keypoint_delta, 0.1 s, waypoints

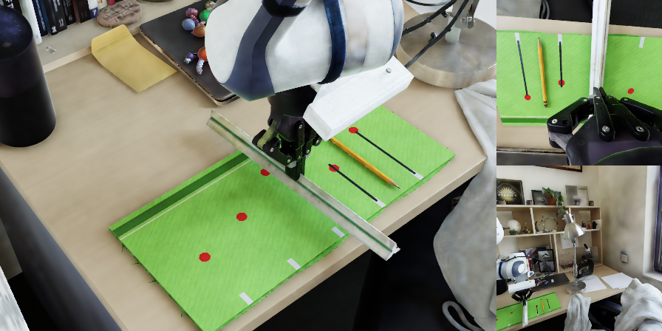R 53 651 632, 0 100 -3, -75 -2 -67, 4. Camera 701, -1 71 70, 100 1 0

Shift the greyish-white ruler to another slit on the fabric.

R490508488497499505503501511
